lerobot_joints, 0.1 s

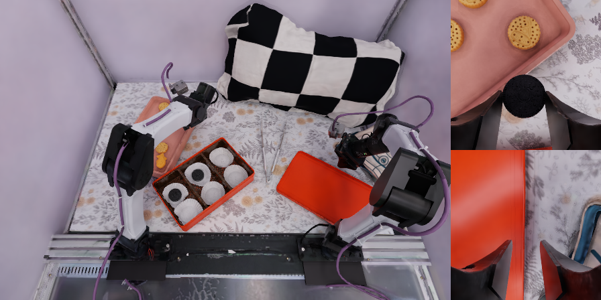R joints -27 95 64 -54 -30 -82, 291 -388 73, 28 42 -86, 84 -54 2, 34. L joints -27 116 90 -36 -36 -53, 459 166 102, 62 37 -69, 56 -83 5, 45. Camera -123 11 857, 51 2 -86, 1 -100 -2
{"right_j1.pos": -26.9, "right_j2.pos": 95.1, "right_j3.pos": 63.7, "right_j4.pos": -54.5, "right_j5.pos": -29.9, "right_j6.pos": -82.5, "right_grip.pos": 38, "left_j1.pos": -26.6, "left_j2.pos": 115.9, "left_j3.pos": 90.4, "left_j4.pos": -36.4, "left_j5.pos": -36.5, "left_j6.pos": -52.8, "left_grip.pos": 50}

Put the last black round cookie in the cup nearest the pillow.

{"right_j1.pos": -26.9, "right_j2.pos": 95.1, "right_j3.pos": 63.7, "right_j4.pos": -54.5, "right_j5.pos": -29.9, "right_j6.pos": -82.5, "right_grip.pos": 38, "left_j1.pos": -30.9, "left_j2.pos": 111.5, "left_j3.pos": 86.7, "left_j4.pos": -39.2, "left_j5.pos": -38.7, "left_j6.pos": -56.5, "left_grip.pos": 43}
